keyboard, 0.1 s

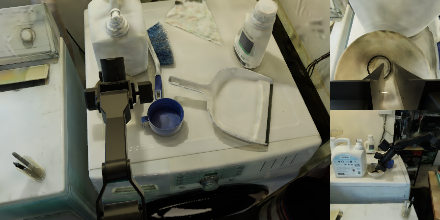R -135 744 492, -11 77 63, 99 1 16, 17. Camera 784, 0 86 50, 100 0 0

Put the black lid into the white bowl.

> d1 r15 s5 z2
